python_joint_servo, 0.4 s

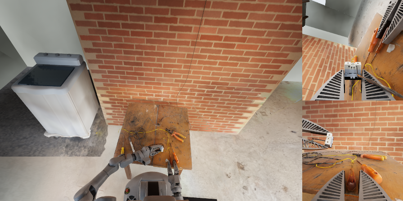R joints -105 -10 -16 -84 -1 41 -16, 425 -157 15, 100 7 -2, 7 -100 0, 33. L joints 57 47 43 -96 36 -29 -7, 505 -58 99, 43 -87 -25, -34 10 -93, 39. Camera -93 46 1293, 70 -2 -71, -1 -100 2
right.servo_j([-1.838, -0.179, -0.278, -1.475, -0.021, 0.709, -0.273])
right.gripper.move(0.033)
left.servo_j([0.988, 0.825, 0.744, -1.670, 0.630, -0.504, -0.118])
left.gripper.move(0.039)

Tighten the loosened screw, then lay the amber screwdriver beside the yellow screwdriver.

right.servo_j([-1.837, -0.179, -0.279, -1.475, -0.019, 0.704, -0.272])
right.gripper.move(0.026)
left.gripper.move(0.029)
